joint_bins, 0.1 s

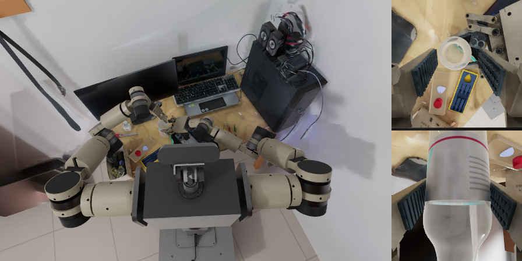R joints -43 113 36 -51 -137 -42 -21, 472 152 116, 28 78 -56, -94 34 0, 56. L joints -149 -98 148 -91 -43 109 -40, 465 155 223, 22 -16 -96, -58 -82 1, 47. Camera -188 -18 1236, 49 -1 -87, -5 -100 -2

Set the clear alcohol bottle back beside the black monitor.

128 128 128 128 128 128 128 154 128 128 128 129 128 128 128 162
